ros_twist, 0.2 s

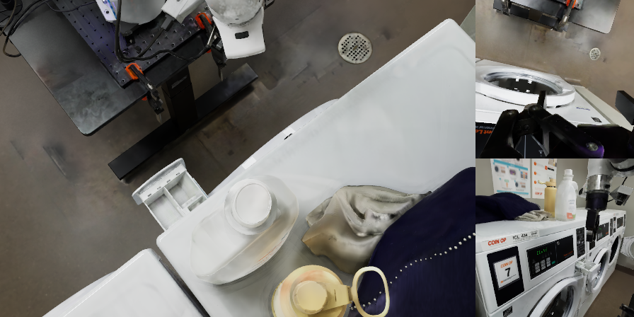R 361 44 -7, -12 20 -97, -24 95 22, 86. Camera 772 -312 1065, -21 17 -96, 64 77 0

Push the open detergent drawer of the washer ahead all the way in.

twist: {linear: {x: 0.002, y: -0.100, z: -0.099}, angular: {x: -0.15, y: -0.15, z: -0.09}}
gripper: {position: 0.045}
